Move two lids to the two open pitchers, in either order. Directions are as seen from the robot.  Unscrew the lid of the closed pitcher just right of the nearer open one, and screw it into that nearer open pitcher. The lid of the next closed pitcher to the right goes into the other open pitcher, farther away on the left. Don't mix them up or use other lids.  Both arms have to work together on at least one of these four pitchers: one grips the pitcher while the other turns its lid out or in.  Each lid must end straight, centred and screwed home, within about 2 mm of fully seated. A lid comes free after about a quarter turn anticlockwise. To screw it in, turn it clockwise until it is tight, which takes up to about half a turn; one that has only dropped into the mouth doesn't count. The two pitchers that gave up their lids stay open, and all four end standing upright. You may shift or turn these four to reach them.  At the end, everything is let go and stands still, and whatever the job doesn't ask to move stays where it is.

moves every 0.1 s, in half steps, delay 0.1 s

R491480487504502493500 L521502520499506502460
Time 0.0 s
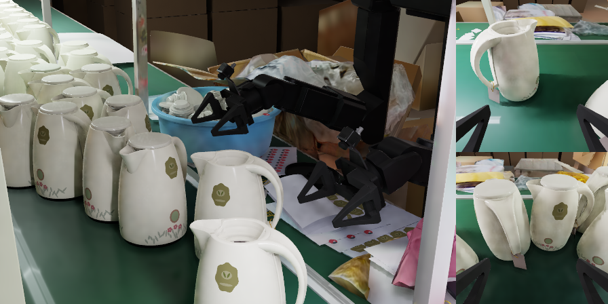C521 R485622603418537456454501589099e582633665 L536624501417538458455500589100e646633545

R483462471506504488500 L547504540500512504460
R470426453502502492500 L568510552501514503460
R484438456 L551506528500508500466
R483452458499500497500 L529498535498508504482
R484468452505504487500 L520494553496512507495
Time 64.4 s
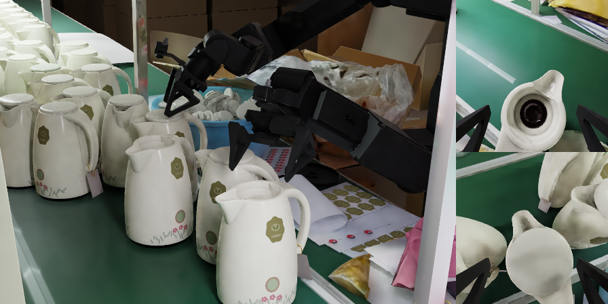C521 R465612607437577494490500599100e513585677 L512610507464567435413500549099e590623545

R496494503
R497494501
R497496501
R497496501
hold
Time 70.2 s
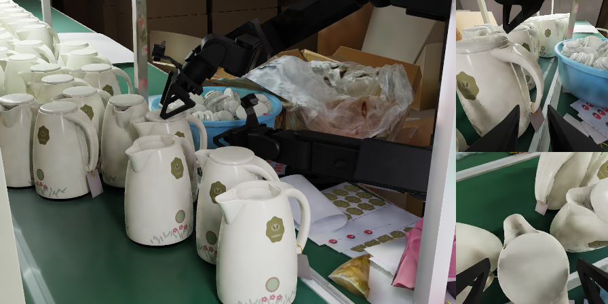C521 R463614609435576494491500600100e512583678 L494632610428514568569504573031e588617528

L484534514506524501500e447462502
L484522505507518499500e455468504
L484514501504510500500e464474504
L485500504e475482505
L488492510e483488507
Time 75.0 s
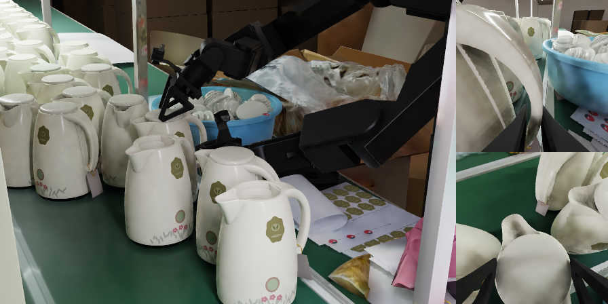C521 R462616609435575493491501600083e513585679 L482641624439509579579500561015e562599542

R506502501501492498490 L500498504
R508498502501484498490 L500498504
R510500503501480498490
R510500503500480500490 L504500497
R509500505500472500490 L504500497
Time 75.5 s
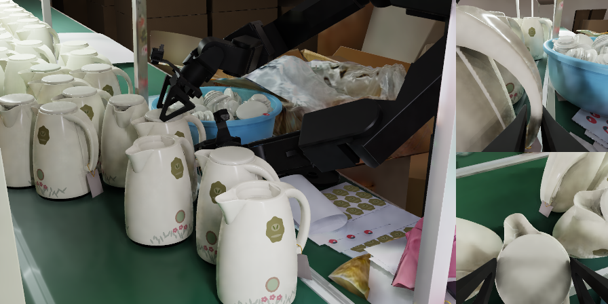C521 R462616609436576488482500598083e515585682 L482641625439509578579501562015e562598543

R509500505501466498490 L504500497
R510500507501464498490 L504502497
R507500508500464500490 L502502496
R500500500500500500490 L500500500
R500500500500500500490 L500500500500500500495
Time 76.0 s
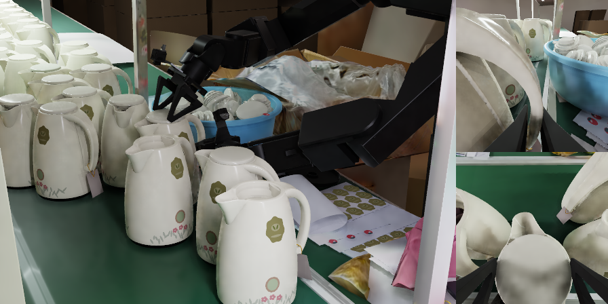C521 R463616607441576472458502591083e518583689 L482640625439509579579501561013e562598543

R503500468500480504490 L493500492499496502494
R502498487500486500490 L498504495500500500495
R500498500 L500504496
R501496507 L504504497
R501496507 L503504499
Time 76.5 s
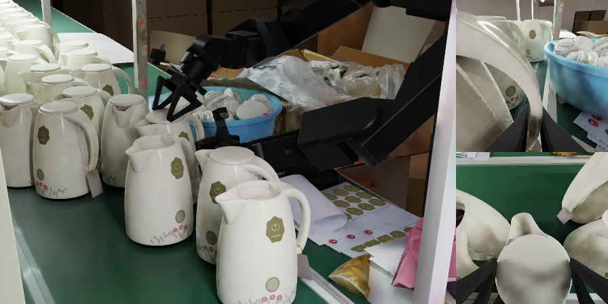C521 R463616605442575469455502589083e518584690 L481640625438508578579502562013e562598543

R501496507 L503504499
R503498520504484502490 L503504499
R504500536506470501490 L503504499
R502500537506466501490 L503504499
R496498530505468503490 L498502495
R491498527505470503490 L495500493
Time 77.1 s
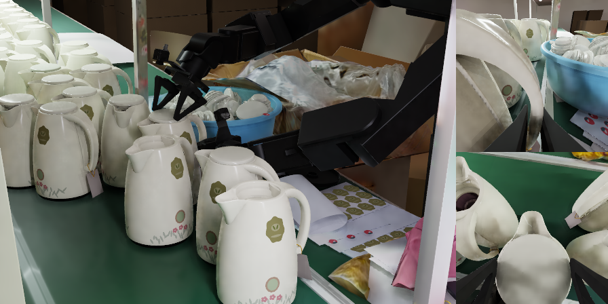C521 R465616606451575457435501576082e520580696 L482640626440509579580501560013e562598543

R491496527505470503490 L496500494
R488496528505470503490 L496500494
R486496527506470501490 L496498496
R485496526506470501490 L496498496
R487500525506470501490 L494498495
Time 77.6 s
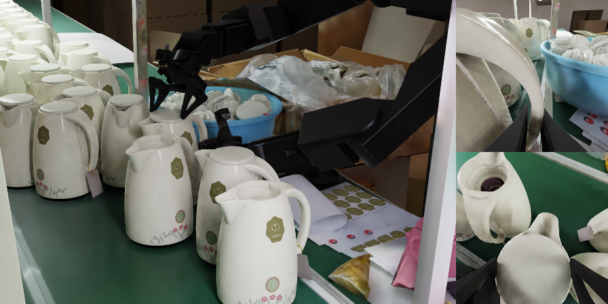C521 R466616606467575443414501551082e521574701 L482641626440509579580501560013e562598543

R487500525505470503490 L496498496
R487500525507468504490 L496498498
R485500526507468504490
R483502525506470501490e487490487 L497498496
R481500520506472501490e483494480 L495498493
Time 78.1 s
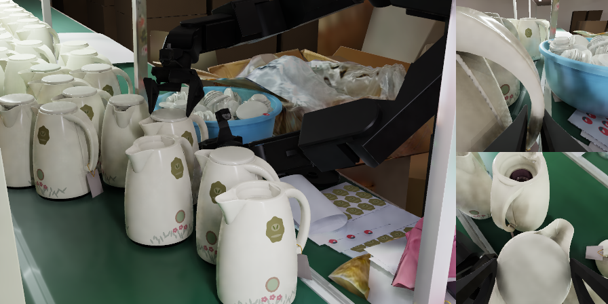C521 R467616607488575435402501519082e518570699 L483641627440509580580501560013e562599543

R477496515504472504490 L492496494
R479488514504478504490 L492496494
R478482516505488503490 L492496494
R480460517504496504490 L494498495
R479440514504498504490 L494498495
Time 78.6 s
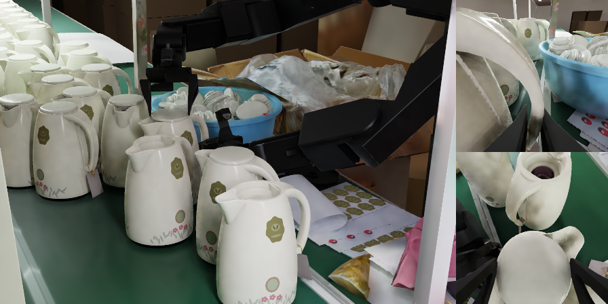C521 R467615607503576435400502497082e514569694 L483641627440509580580501560013e562599544

R484422514502500505490 L494498495
R483416516501502507490 L494498495
R487442518502502510490 L496502496
R491462509500500509490 L497504496
R496478507501498507490 L500506496
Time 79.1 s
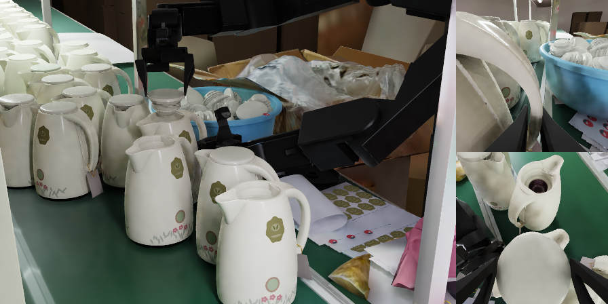C521 R465605608504577436400502497082e513564694 L482640627440508580580501560013e562598543

R495480509501500507490 L500506496
R494480508 L500506496
R495480509 L500506496
R493482510 L500506496
R495486506 L500506496
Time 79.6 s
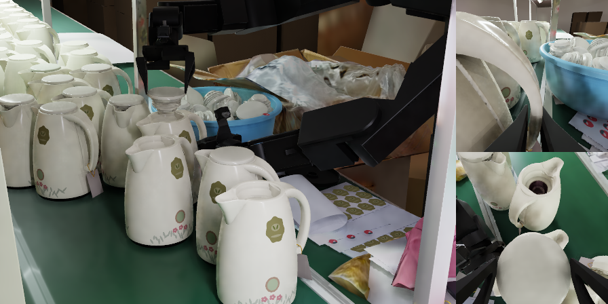C521 R465603608503577436400500497082e513564695 L482640627440508580580501560013e562598544

R499496502 L500506496
L500506496
L500506496
L500504496
L500504496
R510482480500494500490 L500504496498498499520
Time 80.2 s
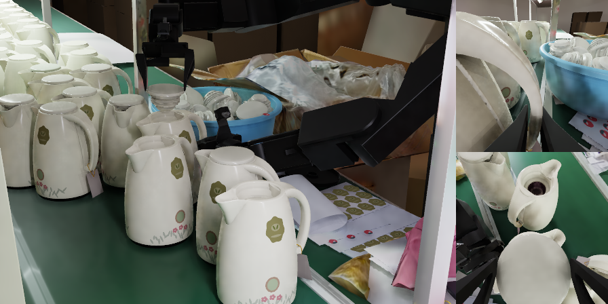C521 R465602609502577436400499497082e513563695 L482640627440508580580501560013e562598544

R520464456500490500490 L500504496498498499520
R524446434496486500490 L503502499500500500514
R533460416496482500490 L504500500
R541480406496482498490 L504500500
R545490406497482496490
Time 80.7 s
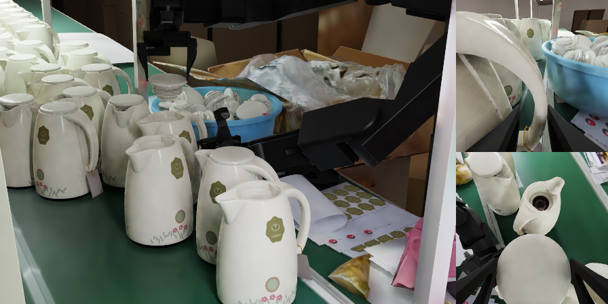C521 R468595601505578438400498491082e510560691 L482640626439509579579501561030e562598543

R533490434496486498490
R531488435496486498490 L513500488
R531492430496488498490 L522498478
R540492408496484498490 L530498468
R532494431496486498490 L524498483
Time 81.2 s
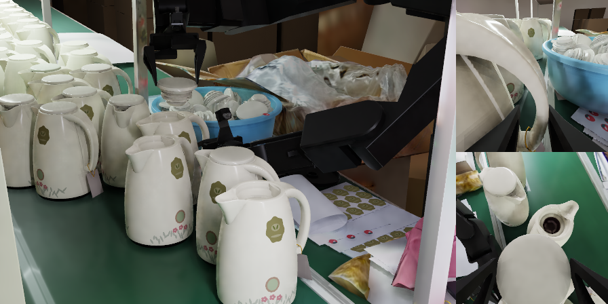C521 R474593587511578438402499482082e506562682 L483640623439510579579502561031e563599540

R531496435498488499490 L530494488
R530498432498488499490 L541494485
R541498411498484499490e483520427 L554496478505502498500
R531498430499488497490e488518440 L546500494505504498500
R525500437497490496490 L554500532505506498500
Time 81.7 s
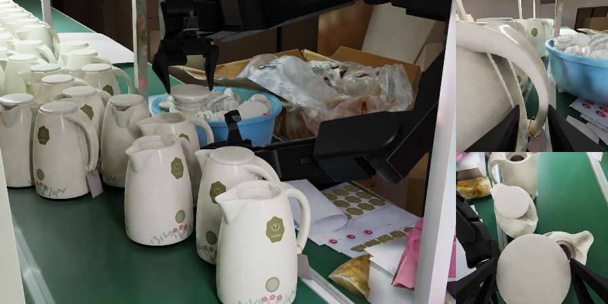C521 R482593572517578440404499471082e502564670 L488639614437510577578503563032e568601530

R515502438497492496490 L565494562505508498500
R526500417497490496490 L583496575507510499500
R525496432496492498490 L566502556505508498500
R525502441498490499490 L551502541504510497500
R522510439501490498490 L537500537503510499500
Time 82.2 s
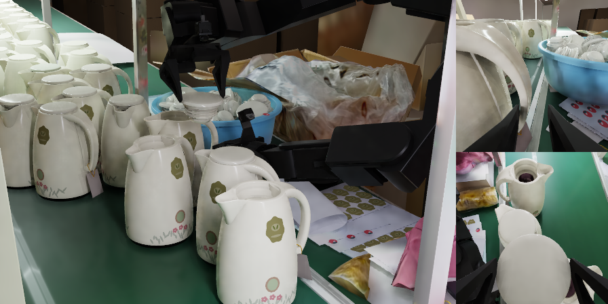C521 R487593559522577440407499464082e501566657 L494639619435509576576502565032e573605528

R531510417499488497490 L535500533503510499500
R530504432499490497490 L535502533503510499500
R525508441499492497490 L535502533504510500500
R520510438501492498490 L535502533503510499500
R530512423501488498490 L531502531504510497500e497500505
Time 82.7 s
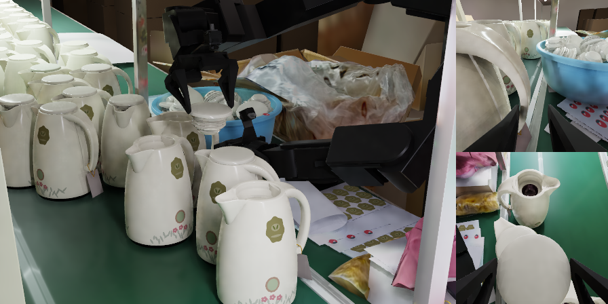C521 R492595547526577442409499458082e500566646 L495639620436509576577503564033e573606528

R532506433499490497490 L520502522503506499500
R522506448500494496490 L504502506
R511512461501496498490 L489496495
R515510456501496498490 L490496493
R523506458499494497490 L490498493
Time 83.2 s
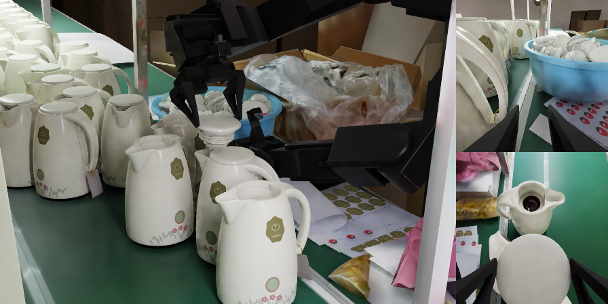C521 R496598536530577444412499452082e501566635 L500640624440509579580501560033e574606529

R519504463 L492496494
R513504471501496498490 L494498495
R512504472 L496500496
R513502471 L496500498
R514502471499496497490 L496500498
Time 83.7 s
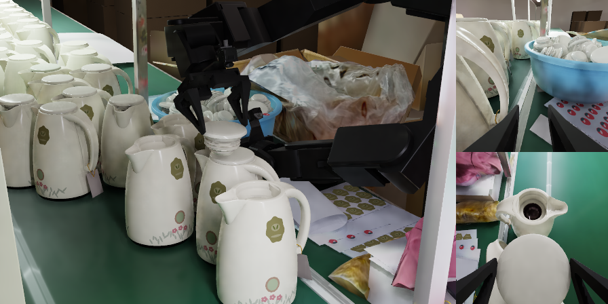C521 R499599531532577445414499450082e502565629 L500639623439509579579501561033e574606529

R516504472 L497500496
R512502477
R511500483
R509500487
R509500487
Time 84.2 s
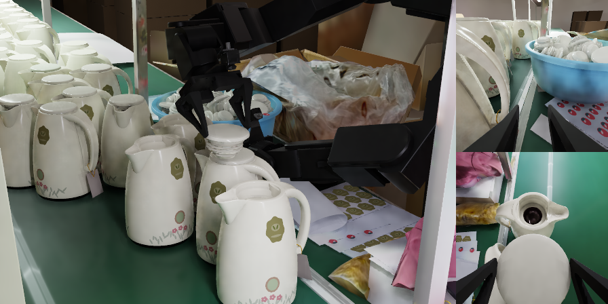C521 R500599528533577445414500448082e502565626 L500640623439509579579501561033e574606529

R508500488
R503500495
hold
hold
hold
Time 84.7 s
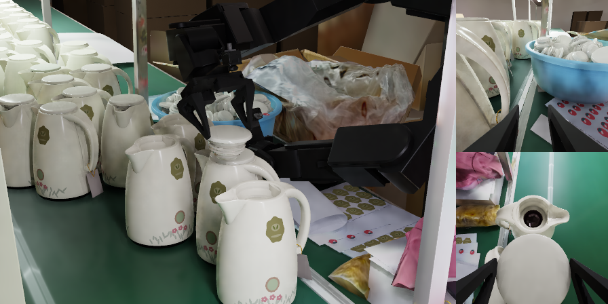C521 R501599527533577445415500448082e503565625 L500639623439509579579501561033e574607529

L500496504e504504502
L502490510501492503500e518520509
L506478514504482506500e540544518
L520464522511476505500e568568530
L525450513513466505500e590582543
L512434477515452505500e605584553
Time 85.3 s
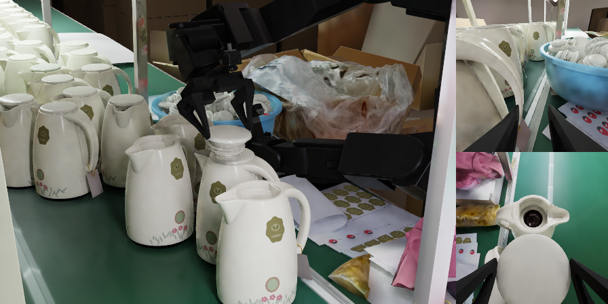C521 R500599527533577445415500448082e503565625 L497637620426508566567505574033e583614532

L509422433520438505500e619580562
L517434378519426498500e633574569
L538456331517418493500e644564575
L568474295516408490500e649548578
L604494281513408487500e645532578
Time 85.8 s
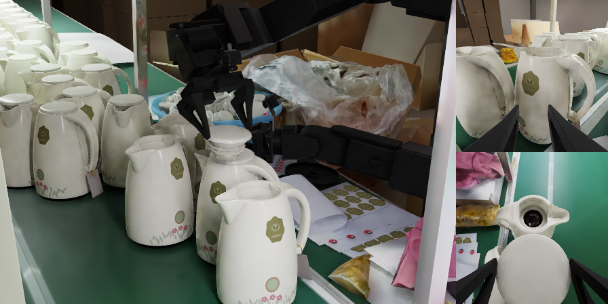C521 R500599527533577445415500448082e503565625 L501627588400507507507500600033e613631546

L635504290510412485500e638516577
L652508310506418483500e623504571
L647504350505432487500e601496562
L622496396502450492500e577492548
L578494443503470495500e546494532
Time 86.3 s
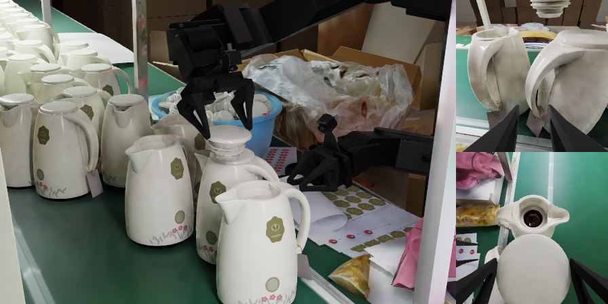C521 R500599527533577445415500448082e503565625 L533630539423522441440502580033e642635560

L533490483503488499500e520496519
L508488502
L504492506
L504494506
L504494506
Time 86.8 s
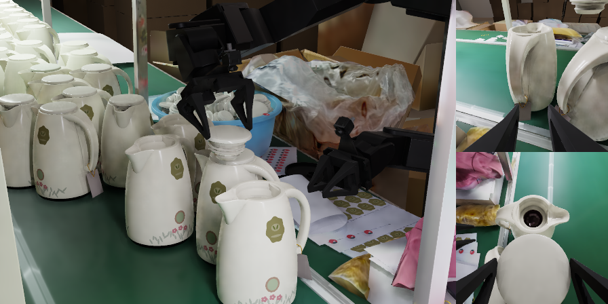C521 R500599527533577445415500448082e503565625 L540630534429524434433502574033e647634563

L504496506
L503500504
hold
hold
hold
R513500482500494500490 L493510474496494504512
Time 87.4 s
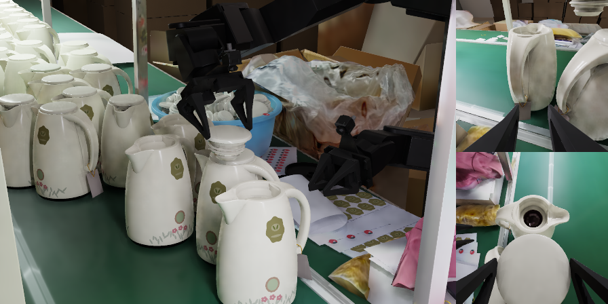C521 R500599527533577445415500448082e503565624 L540629534429524434432502574033e647634564

R525500463500490500490 L486522448493488510512
R529498461500492500490 L483538444495488502508
R531502457500492500490 L472534441492488503500e458506445
R524508461502490501490 L468532439492488507500e453504443
R517508471503494499490 L470524458487496500500
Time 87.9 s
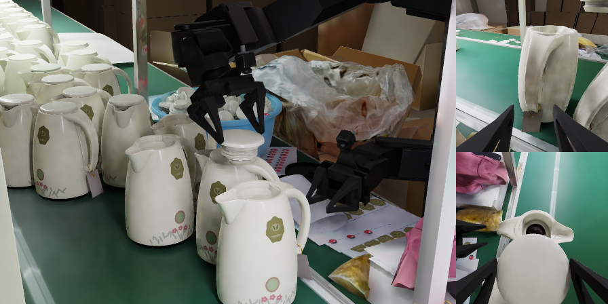C521 R506599519537577448419499441082e505563616 L538633524435516426425497566044e643635561

R521504468501496498490 L480526468492496498500
R514510473500496500490 L483524467495494502500
R517512471503496499490 L482526464496492500500e469500464
R517504479 L483512471496494498500e472500461
R507508486 L480504486
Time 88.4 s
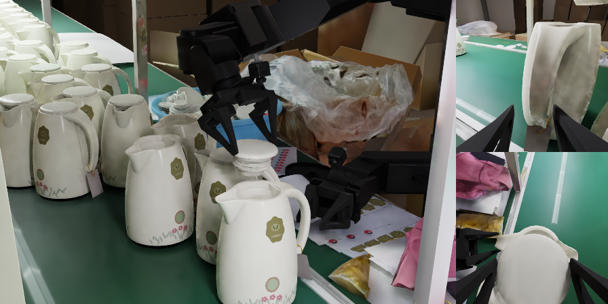C521 R512600511540577450422500437082e509561606 L534638518440511421421498561044e636635556

R502514492 L490506488496502498500
R505518491 L494508486
R512516490 L492508485
R512516490 L493504483496500500500e488498462
R509518491 L493504483e487498460
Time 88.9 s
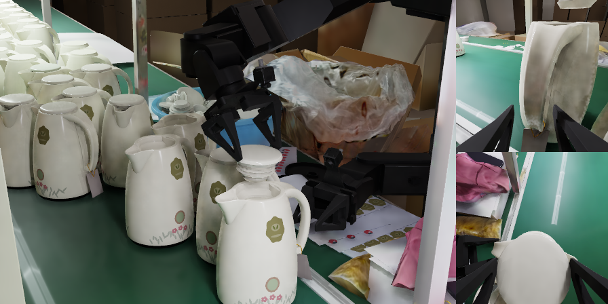C521 R513602508540577450422499437082e511561603 L533639517440511421420498560044e634635554

R508520493 L488502485492502498500
R508516497 L491504487
R506512501 L493506492
R504512502e500496500 L493504492
R505512503e500496500 L493504492
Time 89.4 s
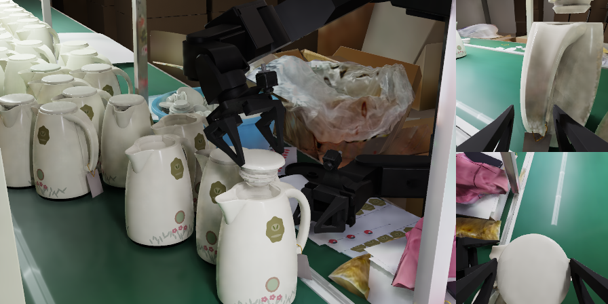C521 R514604507540577450422499437082e512560601 L533639516440509421420499560044e633635551

R500508504 L493502492
R496498503 L495500493
R497496501 L499500493
L502504496
hold
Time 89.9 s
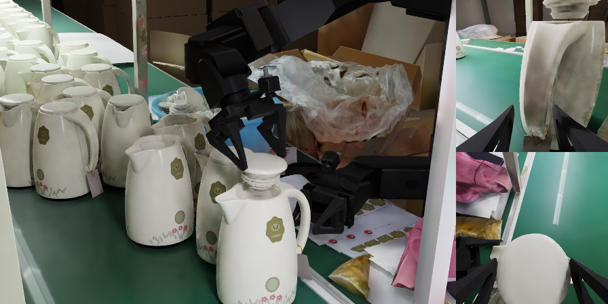C521 R515605507540577451423500437082e512560601 L532639515440509421420500561044e633635550

hold
hold
hold
hold
hold
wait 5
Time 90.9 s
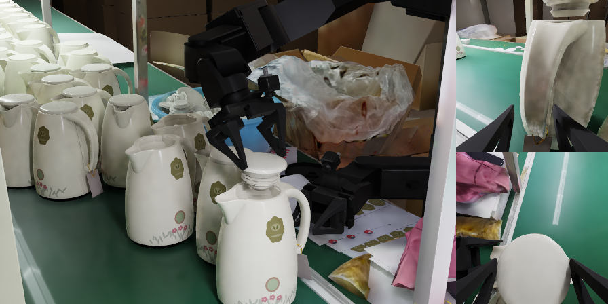C521 R515605507540577451423500437082e512560601 L532639515440509421420500561044e633635550

hold
hold
R500506500 L500500500500500500460
R500512500 L500500500500500500460
R499516502 L500500500500500500469
R499520502 L501500498500500500479
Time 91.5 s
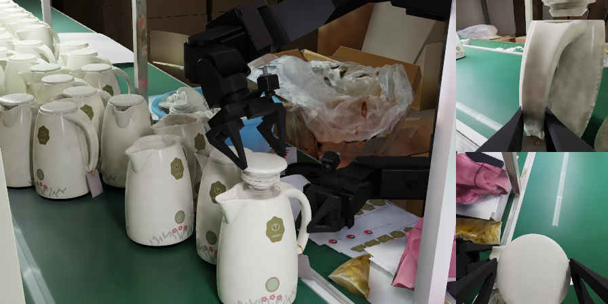C521 R515605507541576450422500437082e512560601 L532639515440508421421500561021e633635549

R499524502 L501500498500500500479e496498485
R504524502 L501500498500500500479e496498482
R506528501
R509528500
R506526501
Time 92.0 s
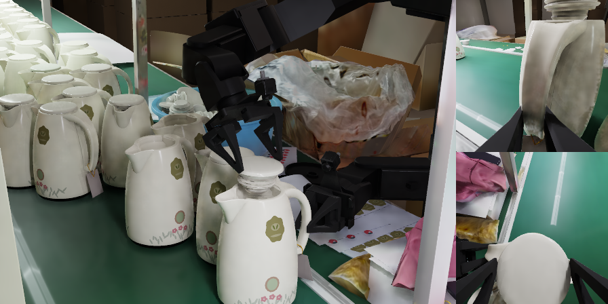C521 R513606507539576449422499438082e512560601 L532639515439508421421500561021e632635548

R509528500
R512530499
R514530498
R517532497 Le495498484
R519536498 Le496498482
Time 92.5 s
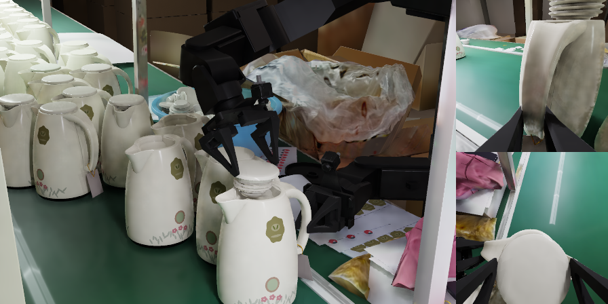C521 R512608507539576448422498438082e512560601 L532639515439508421421500561021e632635548

R519538498
R520544501505498498490e509506487
R517548502507498499490e509506487
R500500500500500500490 L500500500
R500500500500500500490
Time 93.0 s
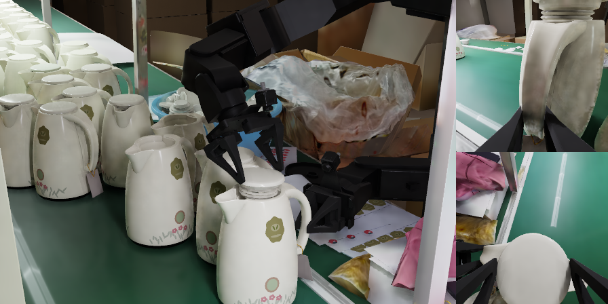C521 R514611506540575448422498437082e513560600 L532639515439508421421500561021e632634546

R503508504
R503512504
R503510504
R503516504
R504522504
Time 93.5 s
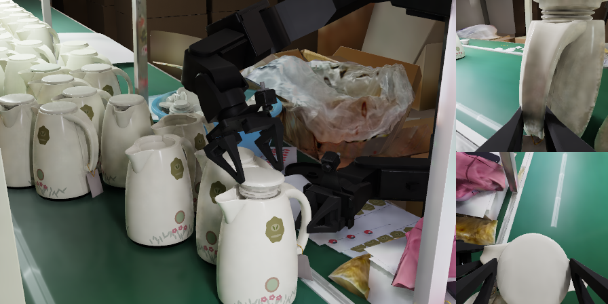C521 R514611506541575448422498437082e513560600 L532639515439508421421500561021e632634545

R504522504
R504524504504500500490
R502526505
R504526504
R504532506507502499490
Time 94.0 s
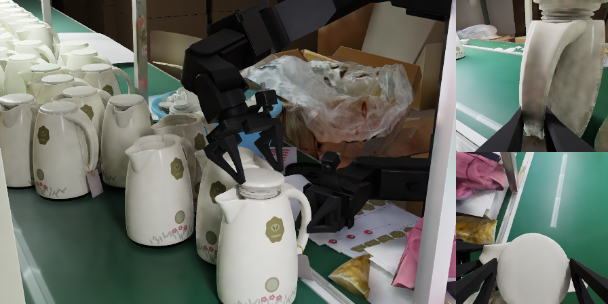C521 R514611506541575448423497436082e513560599 L532639515439508421421500561021e632634545

R505538507507502499490
R505538507507502499490
R505542507507502499490
R504546509507502499490
R506546510507502499490
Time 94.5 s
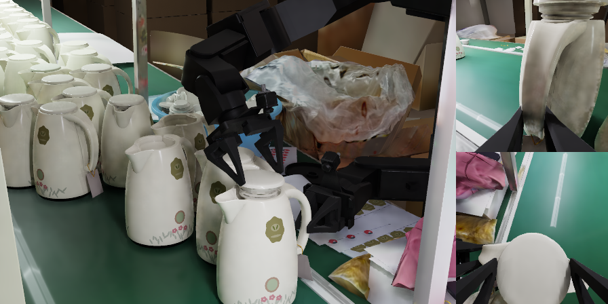C521 R514612506541575448423497436082e513560599 L532639515439508421421500561021e632634545

R500500500500500500490
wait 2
R502508501
R503514504
R503520504503502499490
R501518503
R502524505504502500490
R502528505505502498490
R504530506505502498490
R504536506507502499490
R504542506508504497490
R503544508510504498490
R503544508510504498490
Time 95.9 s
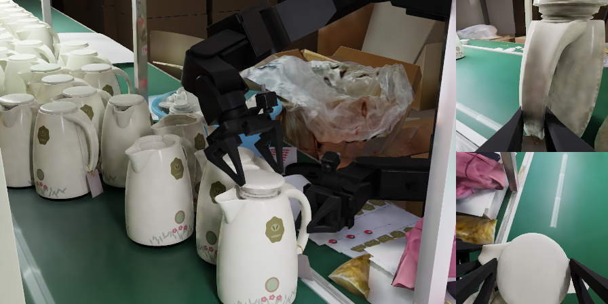C521 R514612506541575448423497436082e513560599 L532639515439508421421500561021e632634545

R500500500500500500490
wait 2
R502506501
R502496501
R502484501
R503476504503500499490
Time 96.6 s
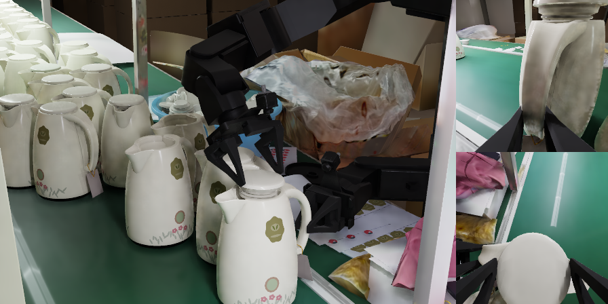C521 R514612506540576448423498436082e513560599 L532639515439508421421500561021e632634545

R503474508
R504470511503500499490
R503470513
R503478504
R508482497
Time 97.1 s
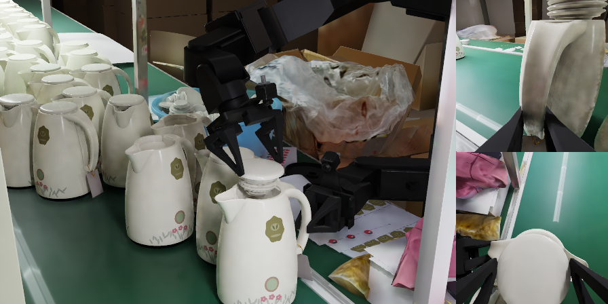C521 R514608509539578452422501438082e511560602 L532639515439508421421500561021e632634545

R508486493
R508486493
R505488494
R505488494
R505490494
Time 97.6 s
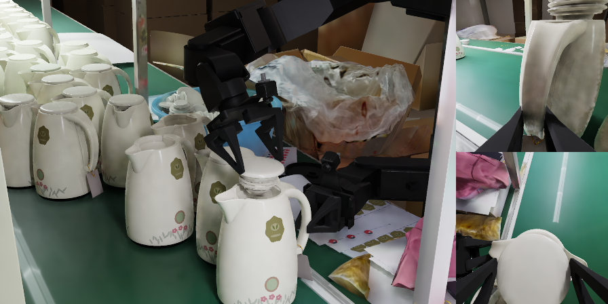C521 R514607509540578451422501438082e511560602 L532639515439508421421500561021e632634545

R504492496
R504492496
R504494497
R504496497
R505498498
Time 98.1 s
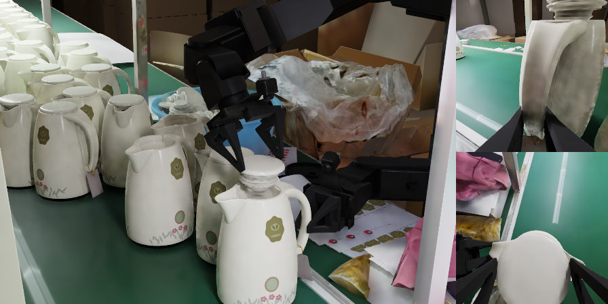C521 R514606508540577450422500437082e511560602 L532639515439508421421500561021e632634545

hold
hold
R500506500
R500512500
R498516499
R499522502
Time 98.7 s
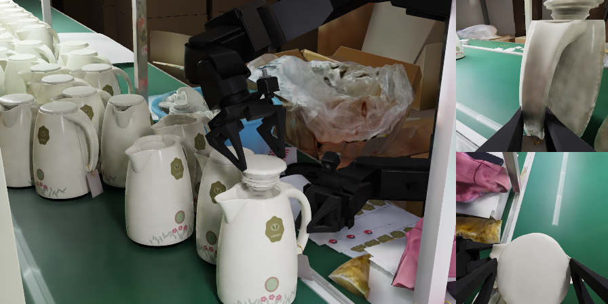C521 R515606508540576449422499437082e511560602 L532639515439508421421500561021e632634545

R499528502
R500530500
R499530502
R504532500
R507532499
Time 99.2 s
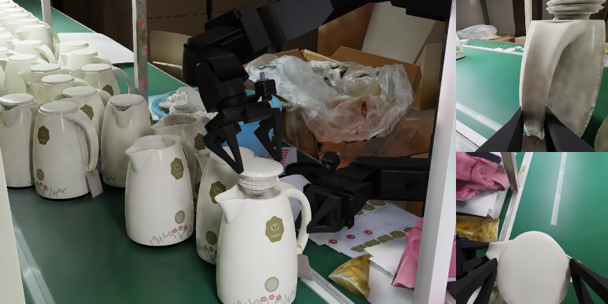C521 R513607508539576448422498437082e511560602 L532639515439508421421500561021e632634545

R509536500
R508538502505500498490
R508540502505500498490
R510544503505500498490
R512546504508500497490
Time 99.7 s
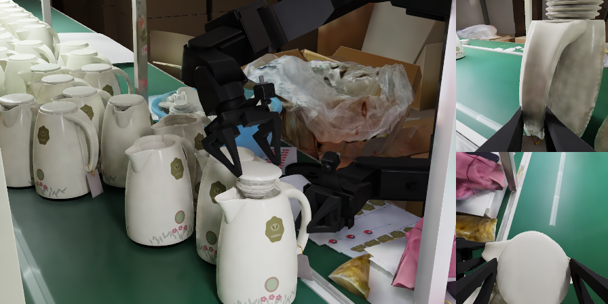C521 R513609507539576448422497437082e511560601 L532639515439508421421500561021e632634545

R511546505508500497490
R506548505507502499490
R502552510507502499490
R504550511507502499490e506506492
R502544510509502500490
